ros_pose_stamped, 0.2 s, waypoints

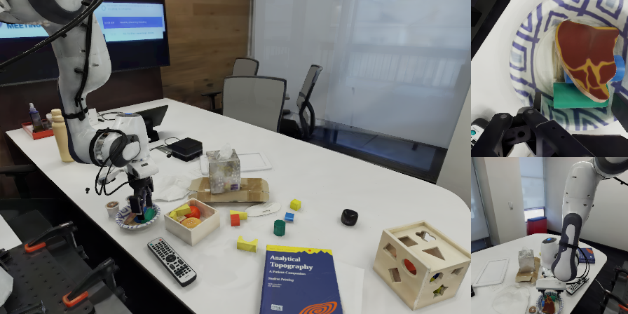R 466 163 51, 0 0 -100, 81 58 0, 74. Camera 35 -599 642, 69 58 -43, 64 -77 -1
pose: {position: {x: 0.4656, y: 0.1633, z: 0.0505}, orientation: {x: -0.457, y: -0.889, z: 0.001, w: 0.002}}
gripper: {position: 0.0738}

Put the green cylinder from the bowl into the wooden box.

pose: {position: {x: 0.4710, y: 0.1650, z: 0.0424}, orientation: {x: -0.442, y: -0.897, z: 0.000, w: 0.002}}
